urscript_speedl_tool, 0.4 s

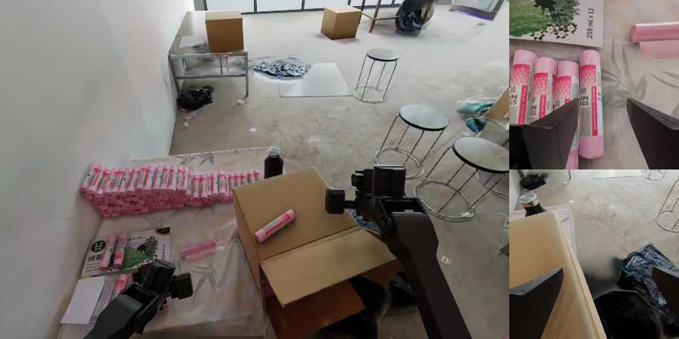R 265 523 418, 2 60 80, 100 1 -3, 86. L -288 763 265, -15 81 56, 97 0 26, 44. Camera 819, -1 71 71, 100 1 0

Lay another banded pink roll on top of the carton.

speedl(in_tool([0.000, 0.000, 0.000, 0.00, 0.00, 0.00]), a=5) # right
rq_move(0) # right
speedl(in_tool([-0.004, -0.008, 0.001, 0.01, -0.01, -0.03]), a=5) # left
rq_move(125) # left
